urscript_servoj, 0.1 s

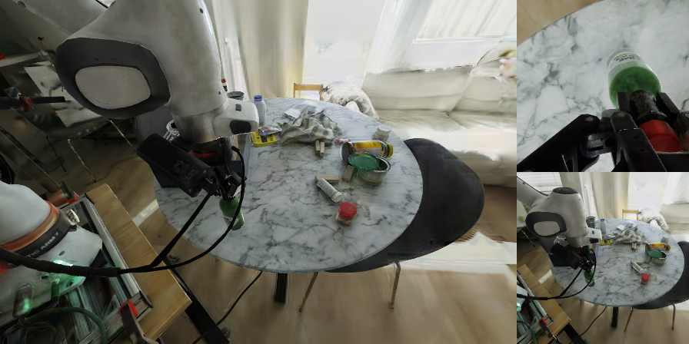R joints -9 -13 -30 -151 -7 142 -37, 334 -264 164, 3 1 -100, -4 100 1, 24. Camera 185 -529 494, 51 53 -68, 68 -73 -5
servoj([-0.1647, -0.2248, -0.5308, -2.6304, -0.1167, 2.4725, -0.6398])
rq_move(184)

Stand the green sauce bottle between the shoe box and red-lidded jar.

servoj([-0.1759, -0.2288, -0.5153, -2.6104, -0.1444, 2.4244, -0.5990])
rq_move(254)
